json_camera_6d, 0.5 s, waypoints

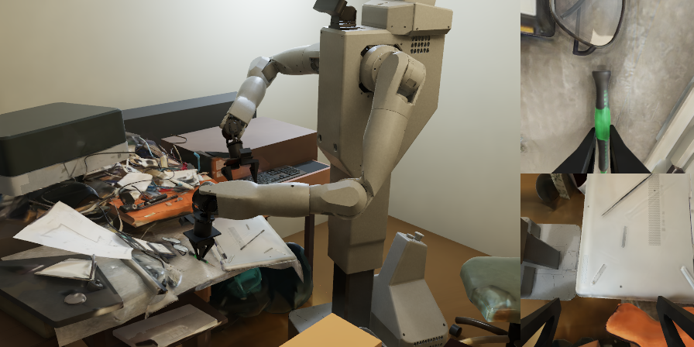R -61 33 2094, 24 95 -22, -93 16 -34, 89. L -194 266 1816, -12 88 46, 75 -22 62, 12. Camera 896, 0 -94 -34
{"right": {"position": [-0.061, 0.033, 2.094], "rotation": [0.291, -0.285, -0.913, -0.926, 0.158, -0.344], "gripper": 0.089}, "left": {"position": [-0.194, 0.266, 1.816], "rotation": [-0.651, -0.419, 0.633, 0.749, -0.221, 0.625], "gripper": 0.012}}

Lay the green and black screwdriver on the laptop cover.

{"right": {"position": [-0.077, 0.013, 2.102], "rotation": [0.306, -0.294, -0.906, -0.929, 0.117, -0.351], "gripper": 0.090}, "left": {"position": [-0.193, 0.268, 1.819], "rotation": [-0.648, -0.418, 0.636, 0.752, -0.218, 0.622], "gripper": 0.000}}
